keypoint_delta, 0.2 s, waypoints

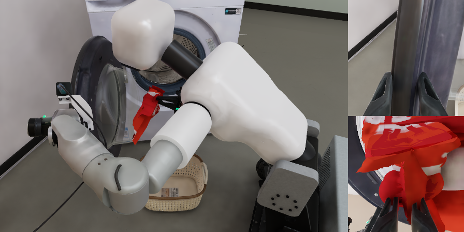R -56 512 691, -98 -11 18, -11 99 0, 9. L -263 416 511, -26 32 91, 97 9 25, 18. Camera 1028, 0 65 76, 100 0 0

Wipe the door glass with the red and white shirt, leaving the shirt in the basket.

R482484483498495477498476477 L500500500495500499505500501
